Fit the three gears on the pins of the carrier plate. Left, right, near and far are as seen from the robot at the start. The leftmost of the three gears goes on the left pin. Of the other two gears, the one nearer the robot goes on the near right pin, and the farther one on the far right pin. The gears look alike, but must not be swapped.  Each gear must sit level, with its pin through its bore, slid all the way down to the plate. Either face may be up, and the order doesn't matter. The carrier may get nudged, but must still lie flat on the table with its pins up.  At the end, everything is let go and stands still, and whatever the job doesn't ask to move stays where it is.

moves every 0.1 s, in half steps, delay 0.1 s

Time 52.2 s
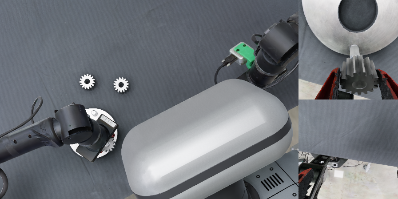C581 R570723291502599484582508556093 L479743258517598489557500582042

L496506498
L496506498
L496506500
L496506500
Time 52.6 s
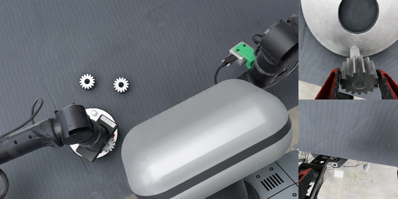C581 R570723291502599484582508556093 L479744258517598489557500582042

L496504500
L496502500
hold
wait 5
L500502500
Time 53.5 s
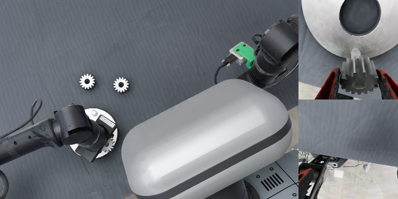C581 R570723291502599484582508556093 L479744258517598489556500583042

hold
L500504500
L500504500
L498504499
L498504499
L500504500
L500504500
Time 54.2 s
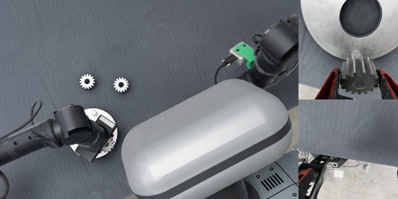C581 R570723291502599484582508556093 L478745258517598489556500583042

L501508498
L501512498
L501514498
L500512500
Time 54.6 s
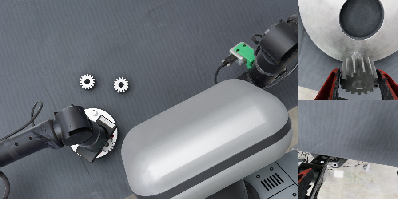C581 R570723291502599484582508556093 L478747258517598489556500583042

L502510501
L502508501
L502508501
L503508499
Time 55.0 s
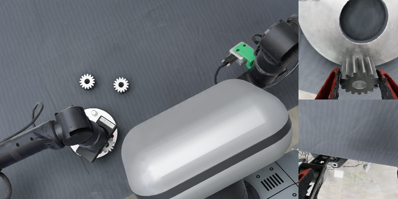C581 R570723291502599484582508556093 L478749258517598489556500583042

L502508501
L500506500
L500506500
L503506499
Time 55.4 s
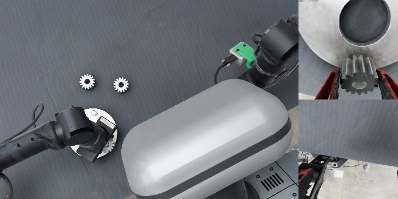C581 R570723291502599484582508556093 L478750258517598489556500583042

L502506501
L500504500
L502504501
L502506501
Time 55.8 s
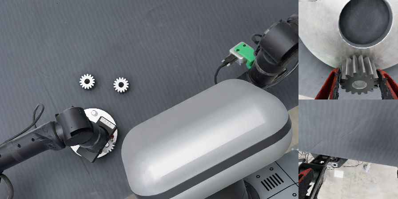C581 R570723291502599484582508556093 L478751258517598489556500583042

L502506501
L502506501
L502506501
L502506501
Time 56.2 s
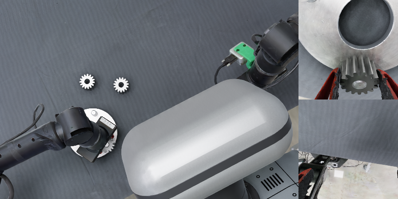C581 R570723291502599484582508556093 L478752258517598489556500583042

L502506501
L502506501
L502506501
L502506501
L502506501
L502506501
L502506501
L502506501
L502504501500500500514
L502502501500500500514
L503498499498500499516
L503490499500500500508
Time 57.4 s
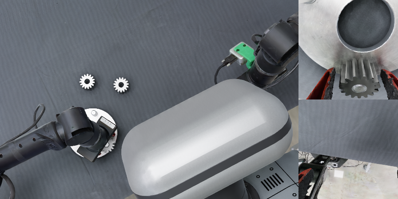C581 R570723291502599484582508556093 L478753258516598489556500583055

L500470500
L500448500
L499432511
L497430519
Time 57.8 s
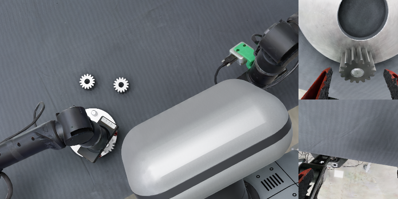C581 R570723291502599484582508556093 L479746258517598488556500583060

L497454514
L499480506
L499494497
L500494496
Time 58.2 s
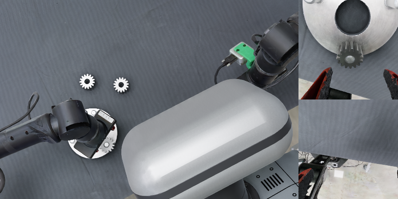C581 R570723291502599484582508556093 L479740260517598490556499583060

L500494496
L500494496
L499496497
hold
hold
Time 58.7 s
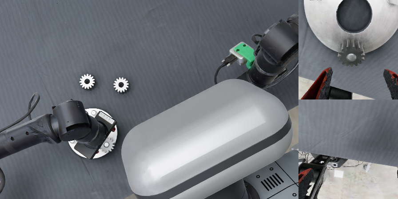C581 R570723291502599484582508556093 L479740259517598489556500583060

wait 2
L501502512
L505506543
L512512585503500504500
L523512616506502505500
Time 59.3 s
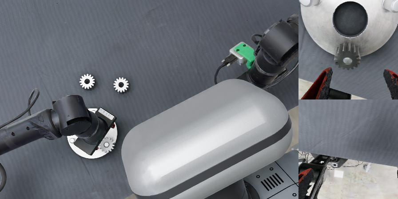C581 R570723291502599484582508556093 L479741264516598488555501583060

L535508628506504505500
L539502628504502505500
L541498616504502505500
L539496594505502503500
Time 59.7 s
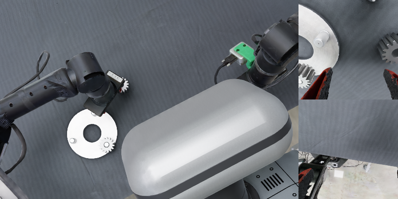C581 R570723291502599484582508556093 L484743291511599491555501583060

L531496559
L517496524
L505498507
hold
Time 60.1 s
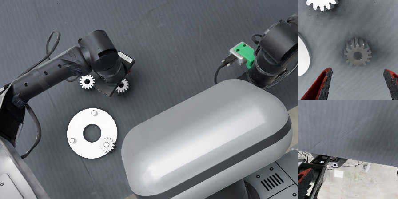C581 R570723291502599484582508556093 L488742298510599493556500583060

hold
hold
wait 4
L501512503
L500524504500502500500
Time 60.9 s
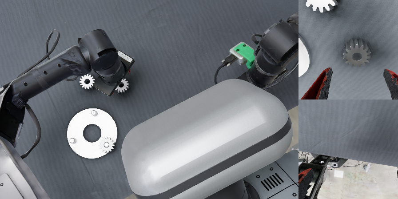C581 R570723291502599484582508556093 L488742298510599493556500583060

L501524503
L506528497500502500500
L505532498
L505532498
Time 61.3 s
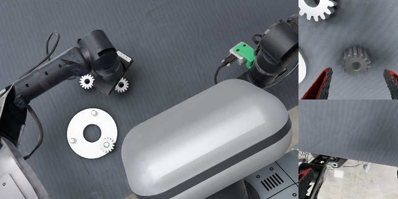C581 R570723291502599484582508556093 L487747300510599494557500582060

L505530498
L505530498
L506526497
L507520495
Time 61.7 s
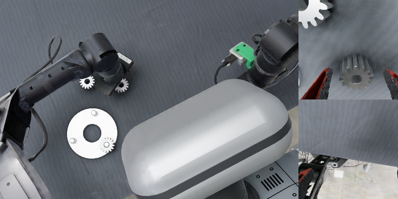C581 R570723291502599484582508556093 L487752300510599493557500582060

L506512497
L505508498
L505506498500502500462
L504504497500502500462
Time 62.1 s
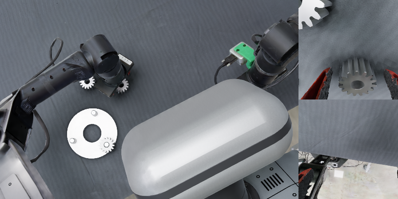C581 R570723291502599484582508556093 L487753300510599493557500582054

L504504497500502500476
L505504498500500500482
L505504498500500500482
L504504497500500500482
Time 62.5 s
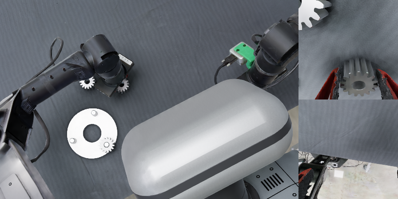C581 R570723291502599484582508556093 L487753300509599493558500582042

L504488497
L504472497
L498450499
L490432502
